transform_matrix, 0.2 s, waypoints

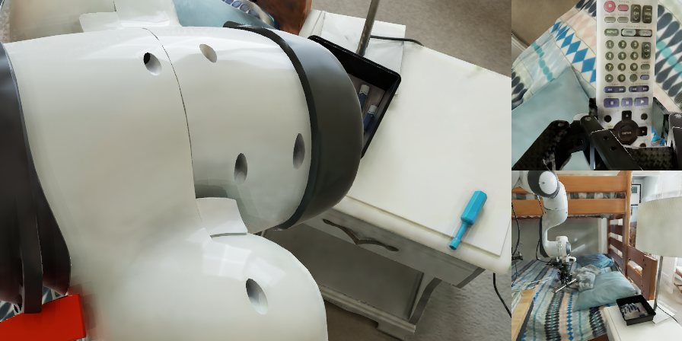R 308 383 243, -2 -14 -99, -64 76 -9, 52. Camera 135 13 1123, 38 15 -91, 36 -93 0
matrix: -0.768 -0.640 -0.017 0.308 -0.632 0.763 -0.136 0.383 0.100 -0.094 -0.991 0.243; gripper: 0.052

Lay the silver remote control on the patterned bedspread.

matrix: -0.773 -0.633 -0.030 0.285 -0.623 0.768 -0.151 0.415 0.119 -0.098 -0.988 0.229; gripper: 0.012
